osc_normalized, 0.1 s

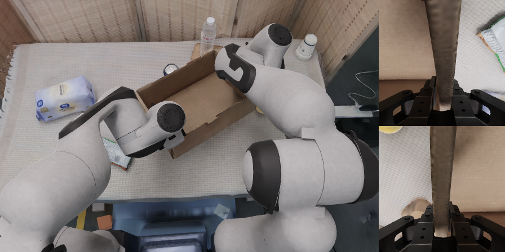R 588 -247 213, 26 17 -95, -52 85 1, 12. L 404 50 211, 39 22 -89, -51 86 -2, 12. Camera -17 -47 1121, 40 -2 -92, -2 -100 2

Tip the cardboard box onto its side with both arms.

[-0.022, -0.008, 0.042, -0.050, 0.087, -0.042, 1.00, 0.031, 0.016, 0.037, -0.043, 0.092, -0.042, 0.99]
